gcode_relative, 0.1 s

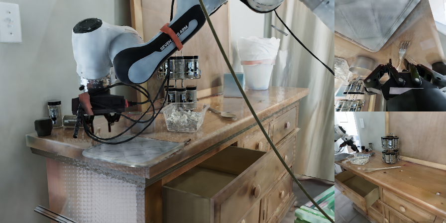R 623 425 312, 40 -29 -87, 53 85 -4, 46. Camera -231 906 547, 74 -65 -19, -66 -75 0

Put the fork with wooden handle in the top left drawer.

G91 G1 X-0.3 Y0.1 Z0.3 A-0.2 B-0.1 C0.0 S45.9
